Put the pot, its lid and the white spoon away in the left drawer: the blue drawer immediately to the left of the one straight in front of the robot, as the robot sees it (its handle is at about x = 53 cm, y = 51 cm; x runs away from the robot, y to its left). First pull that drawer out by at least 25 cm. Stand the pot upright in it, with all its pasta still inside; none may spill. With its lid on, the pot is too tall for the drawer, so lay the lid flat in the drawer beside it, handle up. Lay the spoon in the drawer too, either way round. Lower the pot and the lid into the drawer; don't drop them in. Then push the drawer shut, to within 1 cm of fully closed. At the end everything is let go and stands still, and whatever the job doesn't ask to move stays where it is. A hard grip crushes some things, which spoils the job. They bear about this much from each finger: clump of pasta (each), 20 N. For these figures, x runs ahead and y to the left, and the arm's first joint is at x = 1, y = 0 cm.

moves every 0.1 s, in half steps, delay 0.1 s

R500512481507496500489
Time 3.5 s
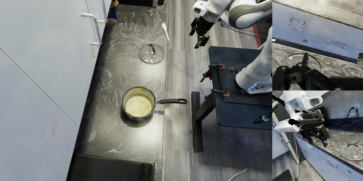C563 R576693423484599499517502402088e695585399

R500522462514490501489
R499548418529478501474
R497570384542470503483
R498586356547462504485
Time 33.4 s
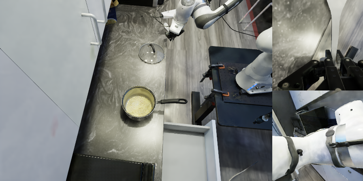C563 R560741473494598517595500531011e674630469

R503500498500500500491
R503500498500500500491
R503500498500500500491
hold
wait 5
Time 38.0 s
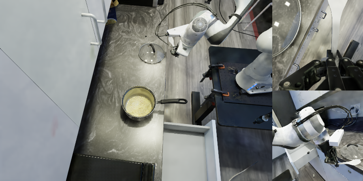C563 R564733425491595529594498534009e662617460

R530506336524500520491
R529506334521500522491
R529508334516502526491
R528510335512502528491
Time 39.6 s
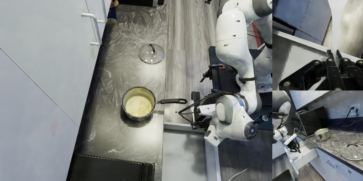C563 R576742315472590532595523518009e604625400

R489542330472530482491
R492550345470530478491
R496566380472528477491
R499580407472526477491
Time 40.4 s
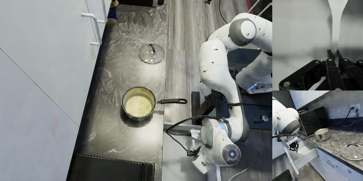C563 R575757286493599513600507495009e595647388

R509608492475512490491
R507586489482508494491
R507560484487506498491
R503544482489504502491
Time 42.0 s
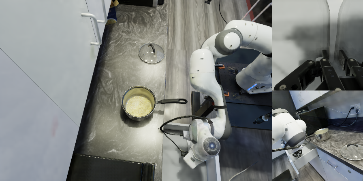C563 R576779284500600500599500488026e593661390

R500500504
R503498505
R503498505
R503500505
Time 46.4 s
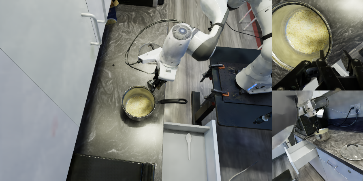C563 R522702354482597486579522557036e620632446

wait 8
R498502504
R495518510
R492532517
R488554515
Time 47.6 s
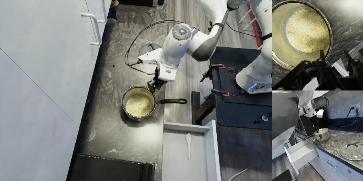C563 R522704354483598486579522557036e619633446

R482568509
R480566498
R480560487497500507500
R480546482494500506500
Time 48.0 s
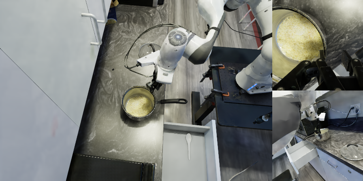C563 R521713357484598490580519557036e618634446

R480536479494500506500
R481528481491502505500
R483522480491502505500
R484520482491502505464
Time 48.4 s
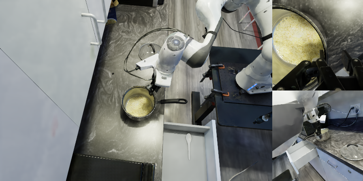C563 R521716357484598490579518558036e617635445

R486518481491502505464
R487514482491502505467
R492516486493502504477
R493518488495502503487
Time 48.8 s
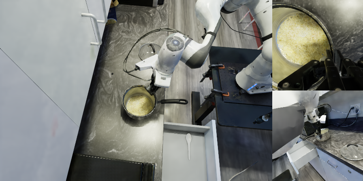C563 R519716356483598489579520558010e616636445

R494518490495502503493
R494504490495502503493
R495490489495502503493
R496472490
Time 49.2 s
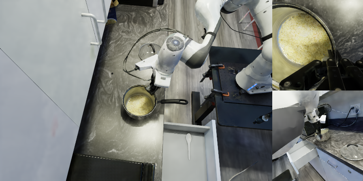C563 R519716356483598489579520558007e616636445

R496454490
R496444490
R499436491
R500442493
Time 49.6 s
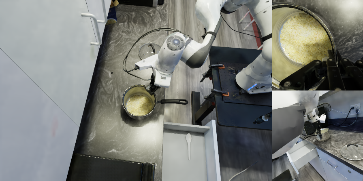C563 R519715355482598489579521557007e616636445

R500448496
R500454496
R501456497
R501458497
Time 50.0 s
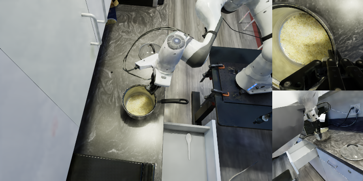C563 R519713355482598489579521557007e617635445

R501458497
R499462498
R498474501
R499488503
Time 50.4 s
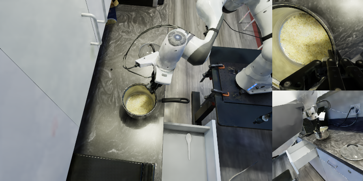C563 R519708354482597487579523556007e617635445

hold
R499504503
hold
hold
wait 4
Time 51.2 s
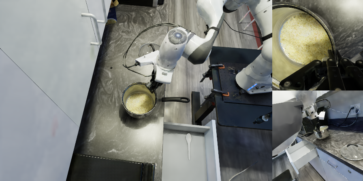C563 R519708355482598487580522556007e618634446

hold
hold
hold
R500500496
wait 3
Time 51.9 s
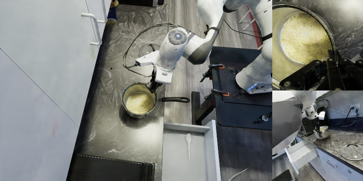C563 R519708355482598488579522557007e617634445

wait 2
R511500484498492501493
R522500467500486500493
R552500428500468500493
R579500395500452500493
R603496370498440501493
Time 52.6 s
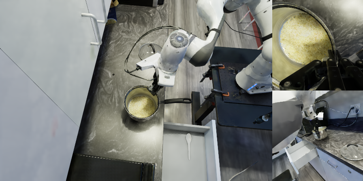C563 R524709348484598486571521567007e616634443

R617492362497434499493
R625488364497430499493
R626486368496430498493
R620494374496434498493
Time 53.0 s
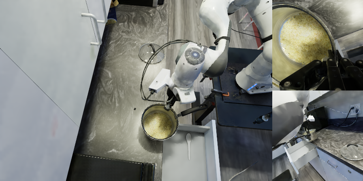C563 R539709329489598483548520586007e613633439

R612502377496436498493
R595522383496442498493
R581540384495446496493
R560572388497448495493
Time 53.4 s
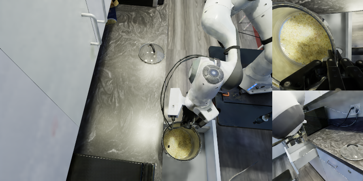C563 R555710310494598481517520597007e608634431

R544596388495450496493
R524620387493454497493
R513634384492458495493
R503636383492470495493
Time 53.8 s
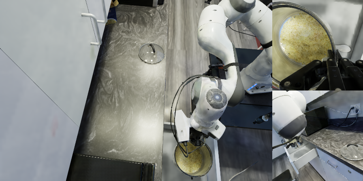C563 R563724295500599483492517598007e600640419

R496634380492480495493
R483622381491502496493
R471612384491520496493
R466598403492532495493
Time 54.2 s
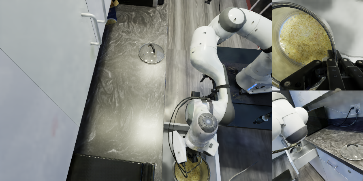C563 R560744279501598482485518597007e594652403

R466588422495538496493e492558418
R480576444495530496493e497544438
R490568461496522498493
R505558474497514495493
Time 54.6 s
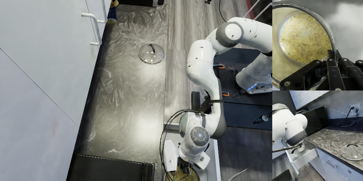C563 R554753271498598480498520598007e593658393

R513552480497508495493
R521546480497506495533e499520479
R523544481497504495533e502516480
R527538483499504494531
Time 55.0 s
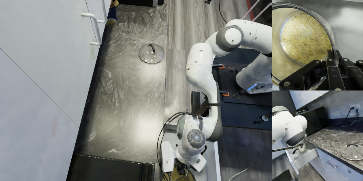C563 R552757269497598479501521598013e593659390

R531538493503502493521
R534542502506502494512
R535544507506502494500
R534546510507502493500
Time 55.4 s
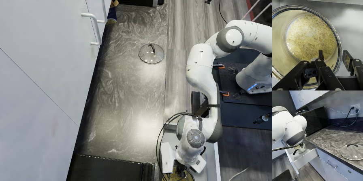C563 R551756267497597476502524597040e593659389

R534548510507502493500
R530542507506502494500
R525528503
R517514501
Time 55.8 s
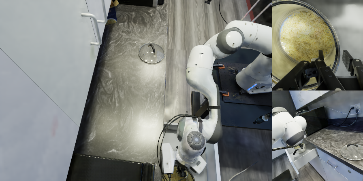C563 R554761268499598479503521598040e593660388

R510506501
R506502501
hold
hold
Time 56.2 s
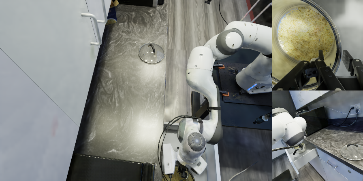C563 R555762268499598479503521598040e593660388

hold
R501496502
R501496502
hold
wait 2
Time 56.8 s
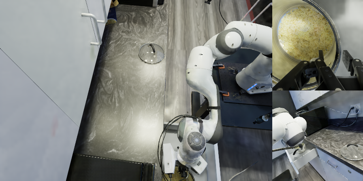C563 R555762268500598479504521598040e593661388

hold
hold
hold
R499480510501498502490
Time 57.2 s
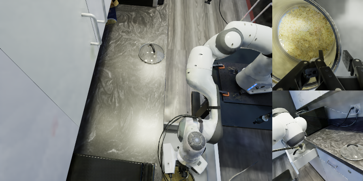C563 R556762268500598479503521598040e593661389

R499460517501500502490
R501422537503500501492
R502392557
R502388579503502498500
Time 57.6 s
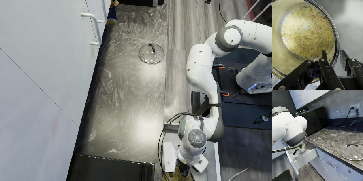C563 R555756269500597477503523597030e593659392

R507398595507504496500
R497424624508508490500
R489444646509514485500
R477456665510520482500
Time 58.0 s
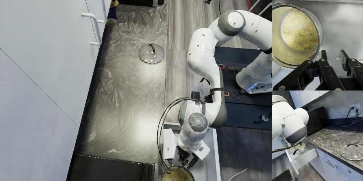C563 R554741282502597478508522597030e595651405

R470462676509522480500
R468454677509524480500
R471444673507524481500
R475438668508526483500
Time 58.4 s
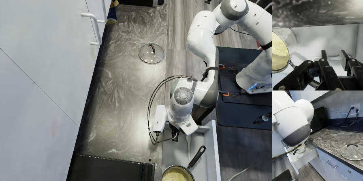C563 R547735308509598480524517595030e600646423

R476434667509526485500
R478440666510526486500
R476446667510528486500e561454568
R475454668510528486500e559460562
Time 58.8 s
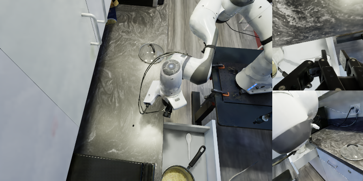C563 R542727334513597482541512591030e608642437

R475458668509530488500
R474460667508530486500
R469458667506532487500
R465452665506532487500
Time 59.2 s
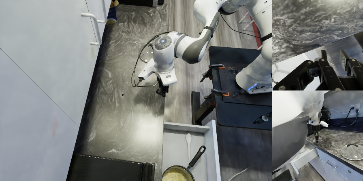C563 R537722361516597483556505583030e618639448

R461448665505530490500
R460444663504528491500e540474523
R460444663503528493500e535478518
R463446664501528494500
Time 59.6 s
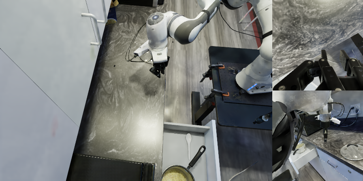C563 R532716388517597483571500571030e626637455

R464450663499528494500
R465458665497528495500
R465464667496528498500
R464472656496526500505
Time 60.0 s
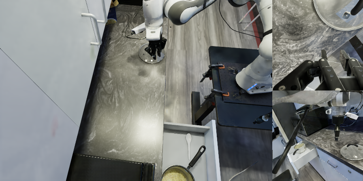C563 R527710418515597481583498556030e633637460

R467482645496522500505
R473488608496516500507
R476490579494510499500e488506496
R481492538494504499500e483504492
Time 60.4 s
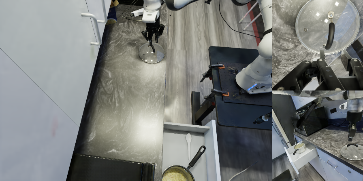C563 R525709439511597479589500545038e636637462

R485492514
R486496499
R488496496
R488496496
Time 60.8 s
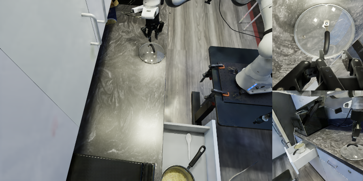C563 R524708441511597478590500544038e636638462

R488496496
R489496497
R492498498
R496500500
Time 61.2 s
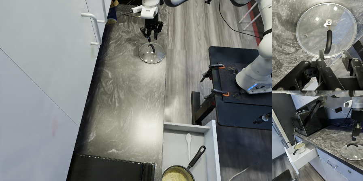C563 R523708440511597477589500545038e634638461

hold
hold
R504498502
R504498502
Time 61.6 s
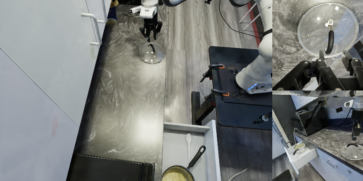C563 R522708440512596476589500545038e634638461

R504498502
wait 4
R506516499502504499500
R507536496502508499500
R511558491502512499500
R509574485501514502500
R504570479500512504500
R499564479500510507500
